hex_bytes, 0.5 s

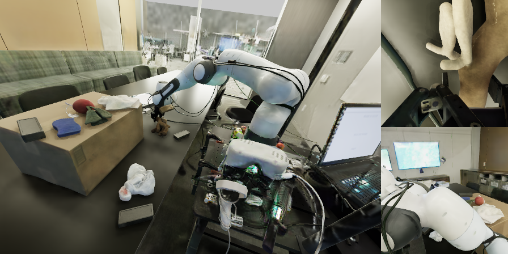R -201 599 1025, -12 99 11, -64 1 -77, 52. Camera 627, 8 52 85, 99 -15 0

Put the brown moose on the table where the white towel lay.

800800800806809804FF3
